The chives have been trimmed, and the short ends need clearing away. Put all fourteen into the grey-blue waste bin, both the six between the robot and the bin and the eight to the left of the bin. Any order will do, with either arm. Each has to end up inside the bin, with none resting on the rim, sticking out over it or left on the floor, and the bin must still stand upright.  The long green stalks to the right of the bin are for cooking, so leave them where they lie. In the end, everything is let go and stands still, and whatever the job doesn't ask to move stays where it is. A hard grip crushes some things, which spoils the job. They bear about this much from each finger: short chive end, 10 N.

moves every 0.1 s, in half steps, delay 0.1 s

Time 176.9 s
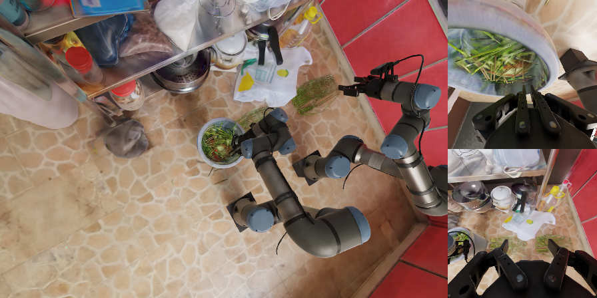C575 R685709344475586545588501547087 L582778267451574454568500427012

L584474427506524498500
L581524430506528498500
L572552440506528500500
L554596457504528500500
L541620466503526501500
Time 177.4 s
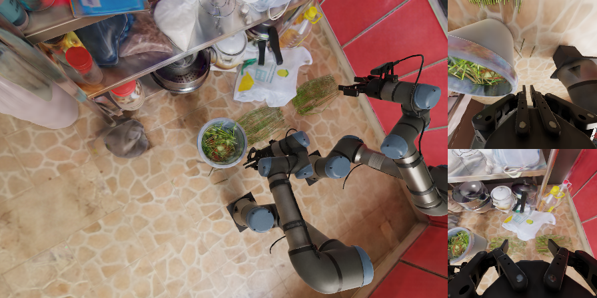C575 R685709344475586545588501547087 L599783252443576468552504415012

L521640482500526500500
L510644488500524500500
L496644500497522499500
L487646505496520500500
L475642513495518498500
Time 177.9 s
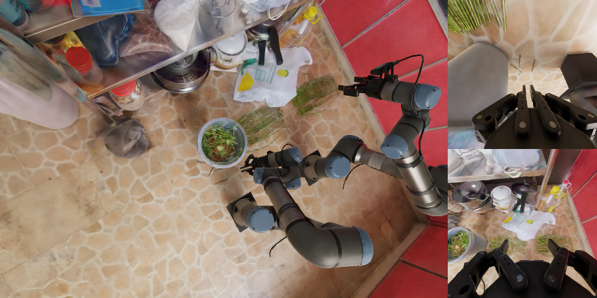C575 R685709344475586545588501547087 L600815250438576479536503407012

L471642513495516498500
L467624514497510497500
L469608514497506499500
L476572511
L486550507
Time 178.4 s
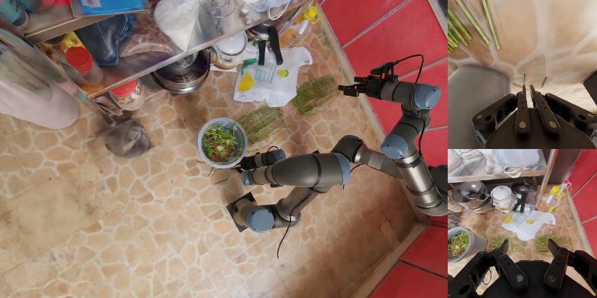C575 R685709344475586545588501547087 L594840253438576482529501404012

L495520504
L496508501
hold
hold
hold
